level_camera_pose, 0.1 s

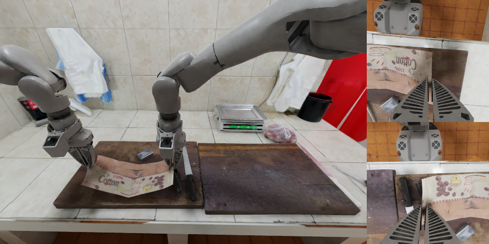R -41 466 410, 1 100 7, -100 0 5, 8. L -379 466 413, 0 100 7, -100 0 -8, 8. Base. Camera 643, 0 54 84, 100 0 0
R490616353501600507400500505008 L405617353500600507400500492008 B500500500

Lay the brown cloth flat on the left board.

R486618352500600507400500506000 L403618353500600506400501492000
